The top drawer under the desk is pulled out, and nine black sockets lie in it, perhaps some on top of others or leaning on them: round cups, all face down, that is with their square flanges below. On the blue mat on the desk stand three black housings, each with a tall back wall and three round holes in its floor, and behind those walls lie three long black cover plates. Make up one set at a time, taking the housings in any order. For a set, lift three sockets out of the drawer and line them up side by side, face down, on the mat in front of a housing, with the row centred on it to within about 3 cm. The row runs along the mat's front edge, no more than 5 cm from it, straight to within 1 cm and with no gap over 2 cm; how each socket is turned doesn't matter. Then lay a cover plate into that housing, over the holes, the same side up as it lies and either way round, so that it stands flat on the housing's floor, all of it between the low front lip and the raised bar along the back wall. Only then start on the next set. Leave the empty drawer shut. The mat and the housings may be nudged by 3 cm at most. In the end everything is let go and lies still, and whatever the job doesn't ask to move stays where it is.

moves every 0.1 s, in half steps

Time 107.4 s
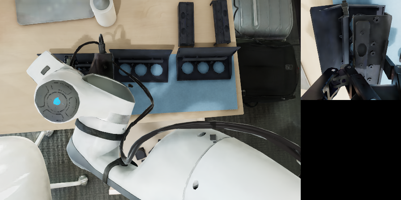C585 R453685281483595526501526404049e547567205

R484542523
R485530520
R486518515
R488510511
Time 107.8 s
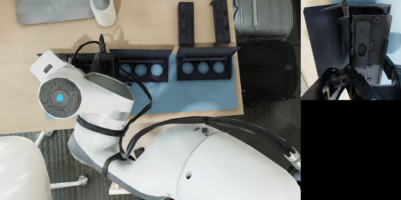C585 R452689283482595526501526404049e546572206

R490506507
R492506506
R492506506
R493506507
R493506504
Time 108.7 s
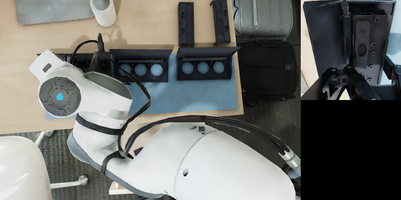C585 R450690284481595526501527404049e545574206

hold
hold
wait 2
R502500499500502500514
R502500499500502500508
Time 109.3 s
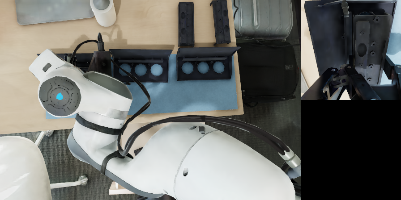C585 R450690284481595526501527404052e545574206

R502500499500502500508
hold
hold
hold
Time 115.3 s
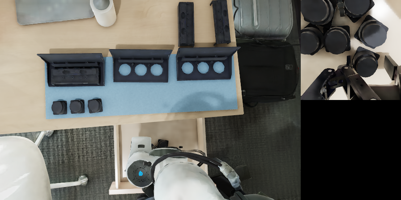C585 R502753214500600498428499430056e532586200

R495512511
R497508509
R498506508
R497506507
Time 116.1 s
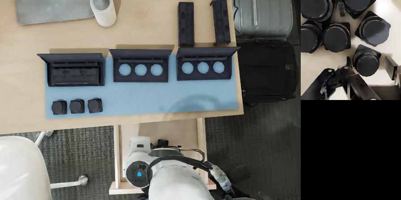C585 R502754215500600500428500430056e530587198

hold
hold
hold
hold
hold
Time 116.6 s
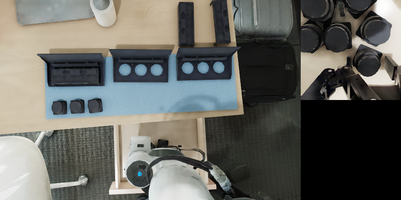C585 R502754215500600500428500431056e530587198

R500500500498500501460
R500500500498500501460
R500500500498500501460
R499500498498500501460
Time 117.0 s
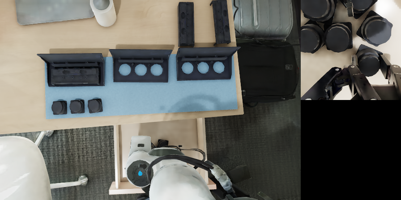C585 R502754215500600500428500431041e530587199

R498500497498500501460
R498500497498500501460
R498500497500498500460
hold
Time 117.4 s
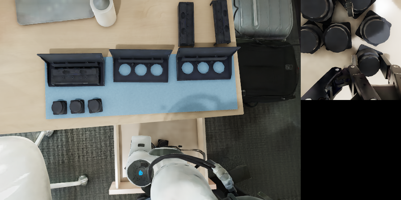C585 R502754215499600500427499431041e530587199

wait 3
R502478499
R502456499
R500406500
R503358501
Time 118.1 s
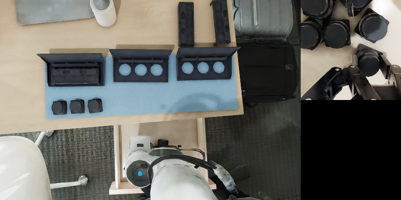C585 R500750215498600500428499431041e532583199

R501312516499506498490
R507284532499512496490
R509272549498516494490
R514272556498518494490
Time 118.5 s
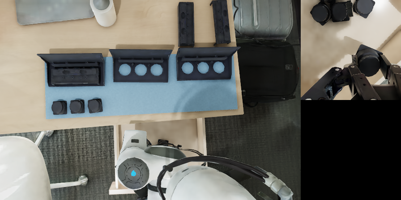C585 R495724223497600501424498435041e542562200

R514280556496520493490
R513290554496522493490
R507310568496522493490
R500326582496524493490
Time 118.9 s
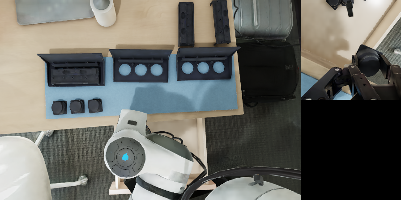C585 R493695236498600500417498444041e557544196

R496370602497522495490
R488410622497522495490
R485468614496518498490
R483514603494516499490
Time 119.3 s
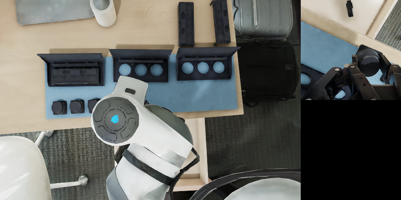C585 R492680254499600502412500453040e561540195

R483556567493510500490
R486582543493506500490
R490582521494504499490
R492572513
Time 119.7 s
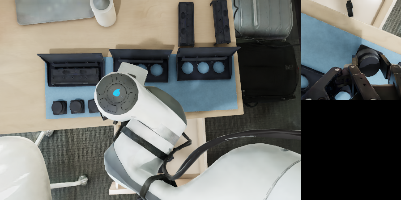C585 R491690260499600498410498456040e560549201

R491550511
R492530513
R495514513
R496504512
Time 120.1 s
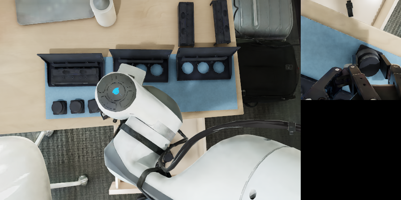C585 R490695260499600497410498456040e558553203

R498500511
R500500510
R499502506
hold
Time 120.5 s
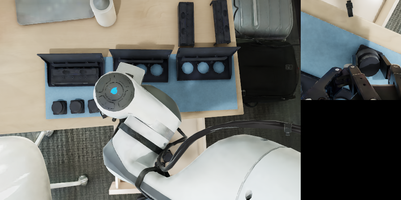C585 R490695261499600499410499456040e557554203

hold
hold
hold
hold
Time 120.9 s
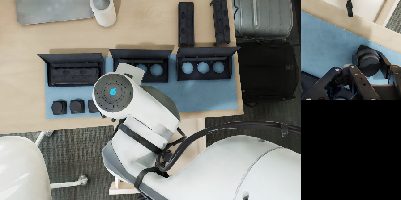C585 R490695261500600499410499456040e557554203

hold
hold
R502498499500500500517
R502498499500500500517
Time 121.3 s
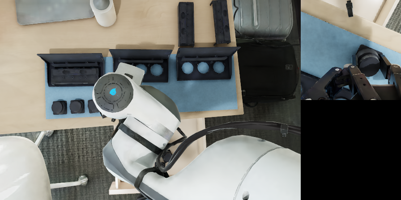C585 R490695261500600499410499456043e557554203

R502498499500500500517
R502498499500500500511
hold
hold
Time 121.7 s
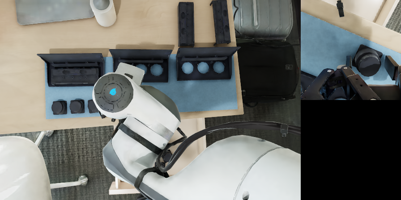C585 R490695261500600499410499456058e557553203

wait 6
R502478499
R502458499
R503436493
R505420487
R514424467492508498500
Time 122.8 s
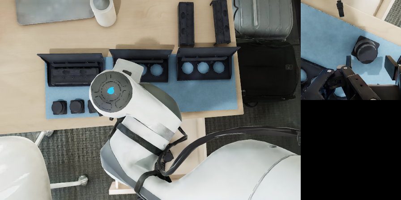C585 R489688263499600502410500456058e558550201

R520434450486516497500
R528458423478528500500
R535478402472538502500
R537500395471542500500
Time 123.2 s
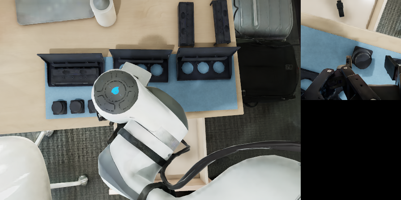C585 R492682255498600494405496469058e561544197

R537512398471542500500
R530516412476538500500
R522516425481534501500
R521530428486542497500
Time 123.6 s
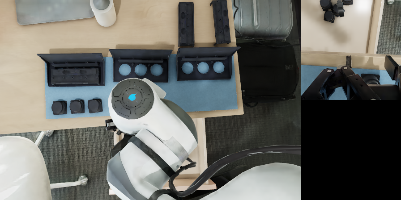C585 R497686244497599484401495489058e563542197

R520542423489550495500
R525574413492564491500
R531600407492572488500
R530624402493578486500
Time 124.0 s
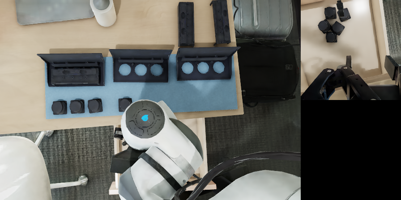C585 R501696232497598482402500520058e561544197

R528638402491580487500
R526644407491578487500
R525644413491578487500
R523630424494570487500
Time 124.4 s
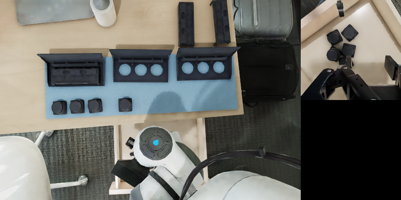C585 R506716218496598480418508556058e553553201

R520620433494564487500
R516598446495552489500
R511582456494544492500
R507562471497532495500
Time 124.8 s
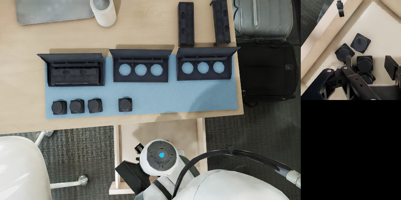C585 R510730209495598478436514575058e548562203

R504548481497524495500
R499532491498516497500
R496522498499510498500
R493516500499506498500
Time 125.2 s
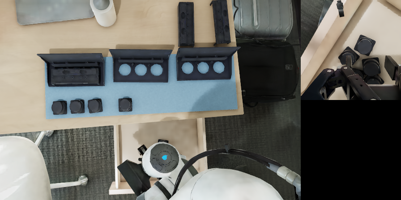C585 R511733207495597478442515580058e547566204

R493514500
R493514500
R494514499
R496514498
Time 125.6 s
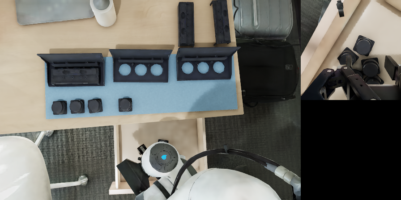C585 R510734207494597478443515581058e546566204

R499510498
R500506500
hold
hold
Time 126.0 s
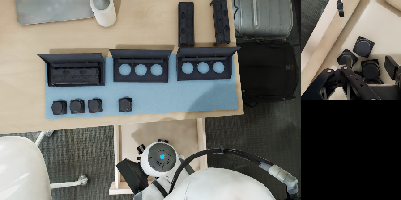C585 R510735207495597478444515581058e545568204

hold
R503496498
R503496498
R502496499
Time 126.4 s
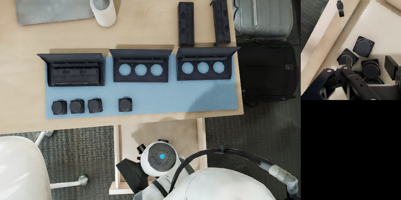C585 R510735207495597478443515581058e545568204

hold
hold
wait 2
R499518496
R499540491
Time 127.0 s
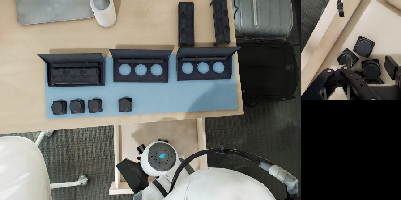C585 R510736207495597478443516581058e545568204

R498564487
R496586483
R493592486
R489592488
